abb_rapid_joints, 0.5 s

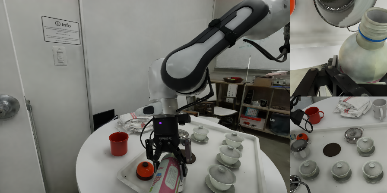R joints 8 54 16 -85 11 123 -88, 576 309 117, -34 29 -89, -93 -22 28, 67. Camera 425 611 435, 61 -75 -26, -77 -64 2
MoveAbsJ [7.8,53.7,16.1,-84.6,11.1,123.2,-88.0], vmax, fine, tool0;
g_MoveTo 66.7;

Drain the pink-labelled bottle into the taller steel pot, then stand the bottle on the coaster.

MoveAbsJ [25.2,49.4,2.2,-83.1,-6.0,118.3,-66.2], vmax, fine, tool0;
g_MoveTo 27.3;
